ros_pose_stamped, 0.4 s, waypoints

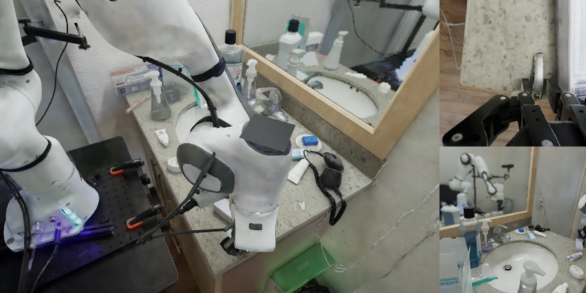R 348 -338 15, 0 0 -100, 98 18 0, 24. Camera 164 -511 570, 38 61 -69, 87 -50 3
pose: {position: {x: 0.3481, y: -0.3375, z: 0.0153}, orientation: {x: 0.642, y: 0.767, z: 0.000, w: 0.001}}
gripper: {position: 0.0242}

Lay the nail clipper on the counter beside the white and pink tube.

pose: {position: {x: 0.3477, y: -0.3361, z: 0.0177}, orientation: {x: 0.642, y: 0.767, z: 0.000, w: 0.001}}
gripper: {position: 0.0001}
